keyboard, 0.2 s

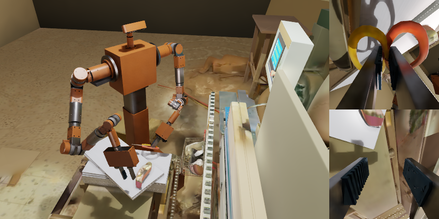R -176 957 811, 29 92 -26, 87 -36 -34, 44. L -71 1055 1140, -59 61 -53, 25 -49 -83, 8. Camera 1195, 0 56 83, 100 0 0

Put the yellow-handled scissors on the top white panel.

L> a45 f2 s28 i9 q1 l1 x8
